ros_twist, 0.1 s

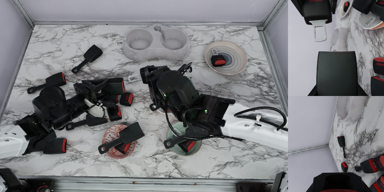R 322 -14 209, 79 45 -42, -37 -21 -91, 53. L 301 124 168, 69 -67 -27, -43 -8 -90, 49. Camera 1 -6 720, 44 2 -90, 1 -100 -1

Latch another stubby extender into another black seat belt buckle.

right_twist: {linear: {x: 0.000, y: 0.000, z: 0.000}, angular: {x: 0.00, y: 0.00, z: 0.00}}
right_gripper: {position: 0.012}
left_twist: {linear: {x: 0.000, y: 0.000, z: 0.000}, angular: {x: -0.01, y: -0.03, z: 0.01}}
left_gripper: {position: 0.005}
